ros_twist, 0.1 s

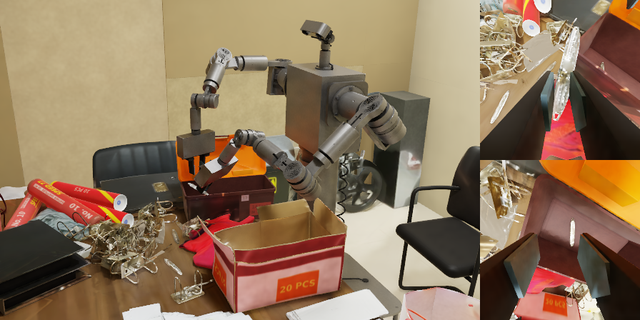R 458 -161 203, 0 0 -100, -94 -33 0, 41. L 489 32 206, 34 -50 -80, -82 -57 2, 16. Camera 942 1680 934, -32 -88 -34, -94 34 0

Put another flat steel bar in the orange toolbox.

right_twist: {linear: {x: 0.000, y: 0.000, z: 0.000}, angular: {x: 0.00, y: 0.00, z: 0.00}}
right_gripper: {position: 0.039}
left_twist: {linear: {x: -0.053, y: -0.281, z: -0.087}, angular: {x: -0.17, y: -0.11, z: 0.03}}
left_gripper: {position: 0.000}
